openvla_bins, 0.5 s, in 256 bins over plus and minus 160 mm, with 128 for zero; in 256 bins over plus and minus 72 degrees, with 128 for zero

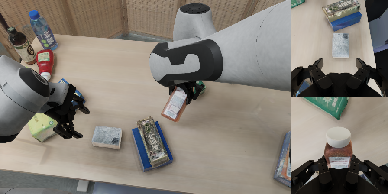R 120 -2 774, 2 62 78, 83 42 -36, 51. L -215 93 777, 50 52 69, -12 83 -54, 85. Camera 812, 0 -55 -84

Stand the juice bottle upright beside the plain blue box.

144 151 105 147 182 155 34 128 128 128 128 128 128 255
